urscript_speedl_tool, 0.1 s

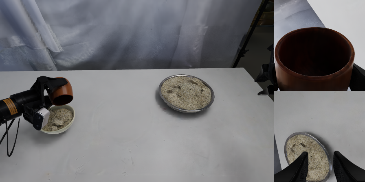R 338 285 327, 7 87 49, -4 50 -87, 31. L -262 346 395, 57 28 77, -52 85 7, 75. Camera 495, -1 67 74, 100 2 0

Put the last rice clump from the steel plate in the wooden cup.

speedl(in_tool([0.000, 0.000, 0.000, 0.00, 0.00, 0.00]), a=5) # right
rq_move(175) # right
speedl(in_tool([0.031, -0.037, 0.040, -0.03, -0.52, -1.35]), a=5) # left
rq_move(102) # left
